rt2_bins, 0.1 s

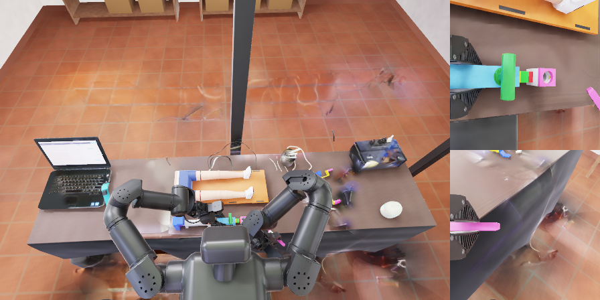R 178 -268 86, 16 -59 -79, -57 60 -56, 12. L 294 -3 23, 0 -50 -86, -100 -1 1, 30. Camera -82 -1 1339, 53 -2 -84, -4 -100 0

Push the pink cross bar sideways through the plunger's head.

0 128 129 128 129 128 127 254 128 128 128 128 128 128 211
